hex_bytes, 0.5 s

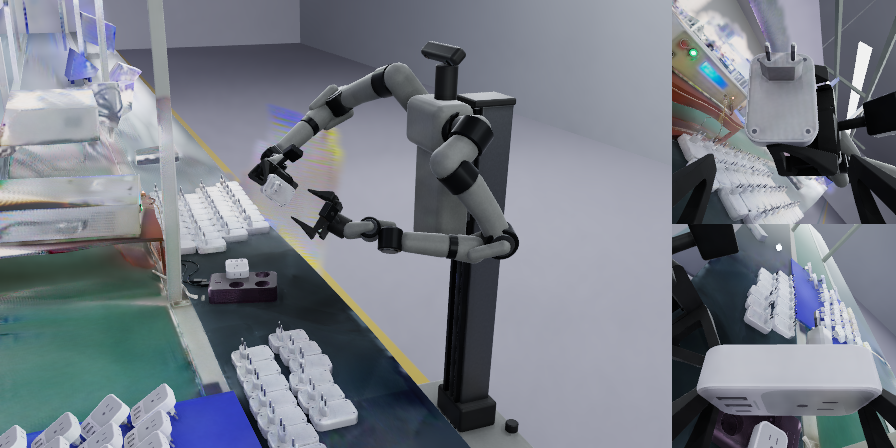R -159 572 1825, 21 19 -96, -70 -65 -28, 82. L -87 606 1806, -86 -37 36, 51 -73 45, 83. Camera 819, 0 34 94, 100 0 0

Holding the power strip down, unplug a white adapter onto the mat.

8077DE80D8198048038C27F98018447FF8028020FD
